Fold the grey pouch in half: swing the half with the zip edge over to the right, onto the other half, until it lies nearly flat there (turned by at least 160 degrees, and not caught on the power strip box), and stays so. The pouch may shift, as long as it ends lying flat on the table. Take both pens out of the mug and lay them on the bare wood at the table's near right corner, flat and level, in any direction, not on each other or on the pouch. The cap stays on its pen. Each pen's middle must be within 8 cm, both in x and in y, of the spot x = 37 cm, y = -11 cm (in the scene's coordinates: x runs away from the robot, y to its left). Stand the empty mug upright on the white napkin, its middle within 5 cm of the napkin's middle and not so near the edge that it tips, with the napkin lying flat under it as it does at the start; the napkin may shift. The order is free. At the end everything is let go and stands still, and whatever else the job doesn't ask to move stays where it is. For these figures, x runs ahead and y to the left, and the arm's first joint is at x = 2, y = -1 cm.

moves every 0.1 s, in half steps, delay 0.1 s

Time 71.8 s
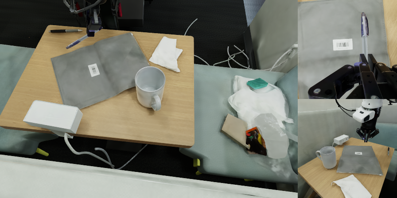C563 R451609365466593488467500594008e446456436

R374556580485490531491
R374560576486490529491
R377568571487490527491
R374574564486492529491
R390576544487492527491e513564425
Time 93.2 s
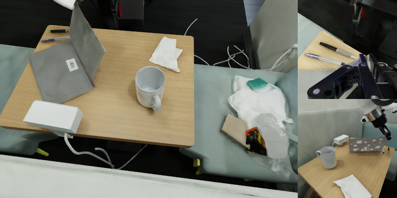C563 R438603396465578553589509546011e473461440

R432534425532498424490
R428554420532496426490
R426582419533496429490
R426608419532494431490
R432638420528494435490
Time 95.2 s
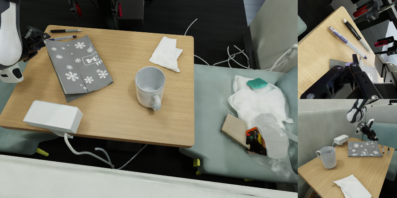C563 R406626376523551583560426529033e433518401

R510530494497502489500
R505522496498500492500
R502512497
R502502497
R502496497
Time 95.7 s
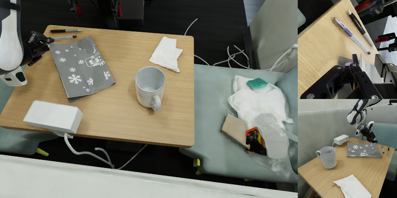C563 R408630375527551582557423529033e432521401

R501494498
R502494501
R501496503
R501496503
R500496504
R500496504
R501496503
R501496503
R491494495496506507500
R482494487490510510500
R471480474480520519500
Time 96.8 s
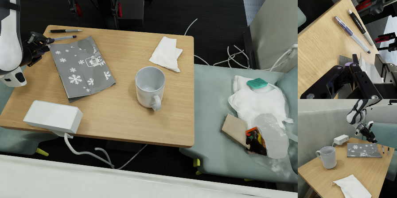C563 R408630375527551582556423530033e432522401

R466468462472528525500
R481430460466534531500
R501396462461536536500
R537382463459526532500
R565378466456518528500
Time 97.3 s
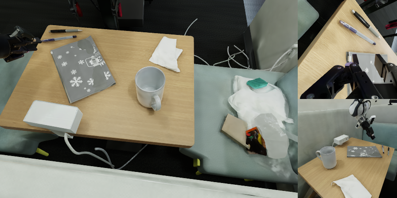C563 R401621366530568567572438532033e434506403

R606406468457494519500
R631434471457474510500
R653464469457452503500e580378578
R659480466456434500500e570400574
R662486461455422498500
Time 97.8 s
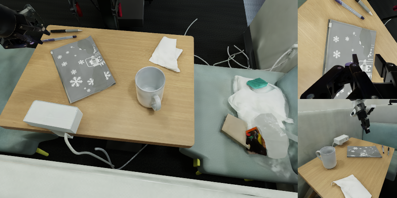C563 R422605356519585548570454554033e449479414

R664484455455416495500
R666482447453414494500
R670480440451412493500
R663482439453416494500
R659484438456420496500
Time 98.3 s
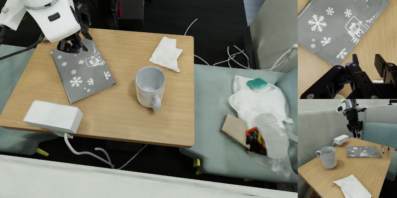C563 R458603346504596529529472591033e461469424

R641490442463432497500
R627494443467442497500e523502508
R615500443471450498500e522512498
R612504440474456497500
R594504440478464499500
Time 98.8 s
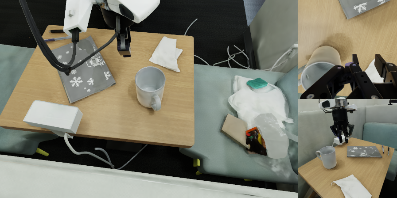C563 R487601339500600510491490599033e467468428

R579510441481470501500
R546514450485480503500
R524516458489488503500
R508514465491492504500
R502510469491494504500
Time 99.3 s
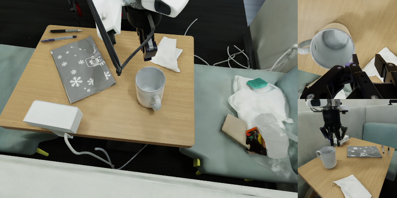C563 R499601335501600504478497598033e470470427

R501508470492494502500
R501508470492494502500
R501508478494496503500
R500508484
R499504490
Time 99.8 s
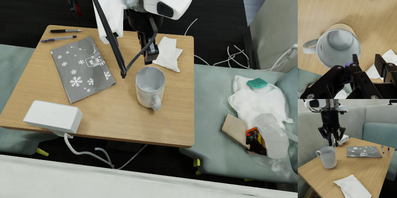C563 R500602332500600501476500597033e471471426

R499500497
R498498499
hold
R499498502
R500498504
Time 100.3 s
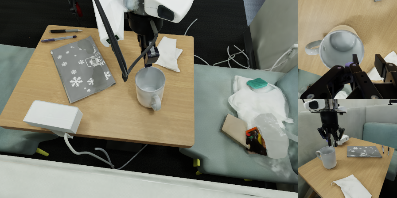C563 R499603330500600500475500597033e471472425

R500498504
R502498505
R500498504
R500498504
R500498504
R500498504
R498514503
R498530503
R499548502
R500564500
R501568498
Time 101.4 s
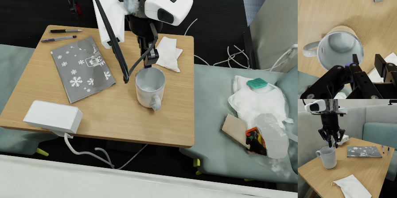C563 R499605331499600500475500597033e472473425

R504564498
R509554496
R513544494
R514528492501502494500
R513518489499502493500
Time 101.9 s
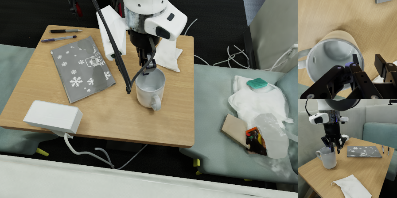C563 R498615332497600500474499597033e474478422

R513510489499502493500
R513508489500502491500
R512508491502502492500
R512508491502502492500
R509508492501502494500
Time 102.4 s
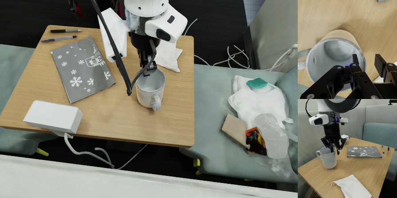C563 R498616331498600500475500597033e474479421

R506506494
R504504498
hold
hold
hold
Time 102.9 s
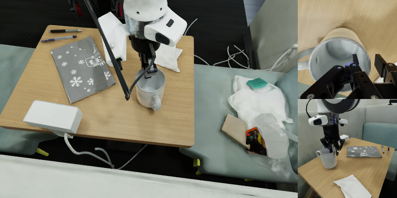C563 R499617330500600500476500597033e474480420

hold
hold
hold
R499498502500500500466
R499498502500500500466
R499498502500500500469
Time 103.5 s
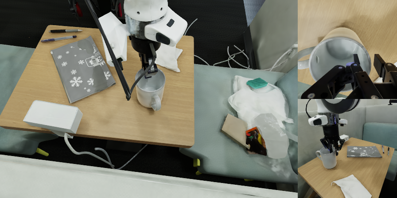C563 R499617330500600500476500597026e474480420

R499498502500500500479
R499498502500500500488
R498498503500500500494
R498498503500500500494
R498498503500500500494
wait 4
R498482503
R498464503
R501440510
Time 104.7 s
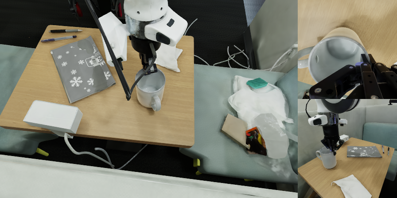C563 R500617330500600500476500597005e474480420

R503416515
R513418542
R521428569
R529448604
R534466623
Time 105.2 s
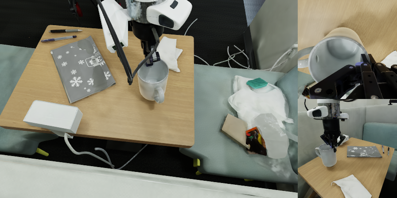C563 R502609335502600500475500597005e473473425

R536474631
R535476628495502504495
R533476624495502504495
R532474622494504503495
R531472616494504503495
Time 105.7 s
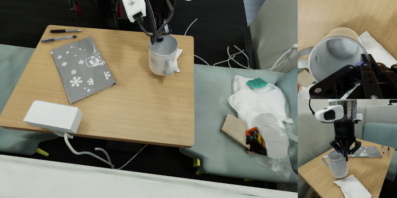C563 R511609360501600503474497596005e474464435

R532472614492504502495
R526478595492504502495
R523486577493502501495
R513500542493502501495
R507512516493504501495
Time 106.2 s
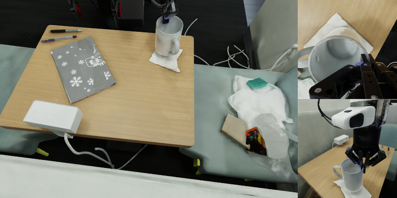C563 R516610381500600503474497597005e475459444

R505514496493504501495
R507516488493504501495e503512483
R512516484494504499495e504514481
R513516482494504499495
R511510481494502499495
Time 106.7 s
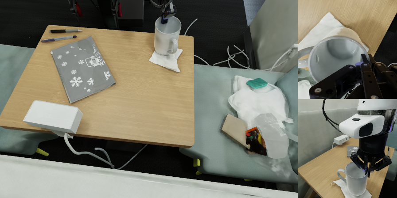C563 R516614384500600503474498597005e475459443

R512506479496502500495
R511504481
R511504481
R511504481
R511504481
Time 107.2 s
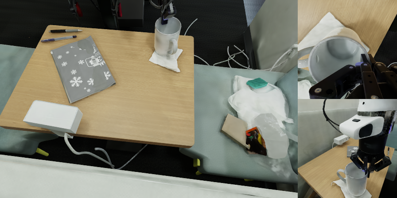C563 R516614384500600502475498597005e475460443

R511504481
R507504483
R505504487
R502504492
R499504497
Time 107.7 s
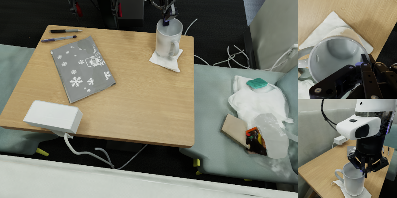C563 R517614381500600501475500597005e476460442

hold
hold
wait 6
R499502502499500502527
R499502502499500502527
R499500502500500500525
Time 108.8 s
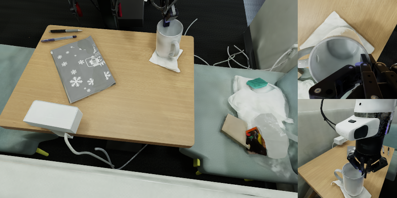C563 R517615381500600500475500597011e476461442

R499498502500500500516
R500492500500500500507
R502492501
R502492501
R501492503
R501492503
R500492504
R500492504
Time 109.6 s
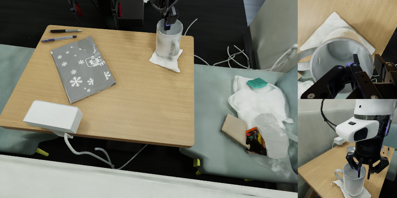C563 R517615381500600500475500597031e476461441

R500494504
R499474506
R498456508
R491420511
R485392514
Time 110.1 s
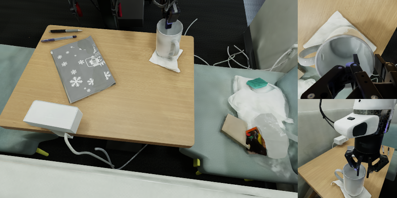C563 R518612380500600499475501597031e475459443

R467368522502502501540
R451358530503502499540
R445374536503500499540
R449396538504500500540
R463438532504500500536
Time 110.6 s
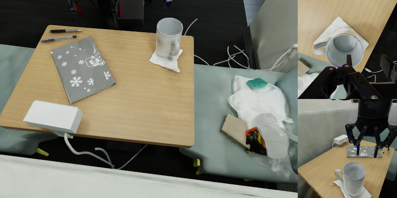C563 R513590380500600499476501597056e462450454

R478470527503500502527
R487494518502500501518
R492504514502500504509
R495506509
R496504507
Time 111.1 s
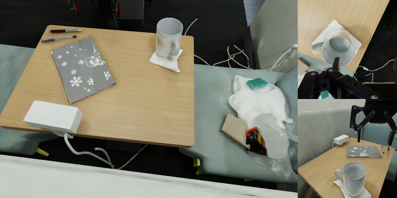C563 R510584383501600500476501597087e455446459

R497502505
hold
hold
hold
hold
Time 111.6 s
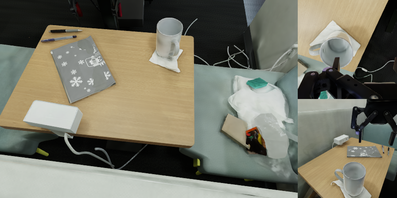C563 R509584384500600500476500597087e455446459

hold
hold
hold
hold
hold
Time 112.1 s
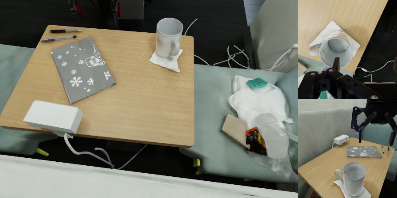C563 R509584384500600500476500597087e455446459

hold
hold
hold
hold
hold
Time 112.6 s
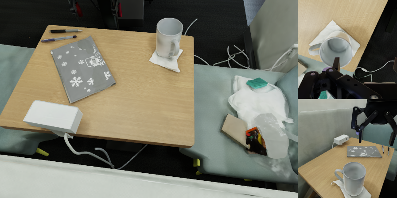C563 R510584384500600500476500597087e455446459

done
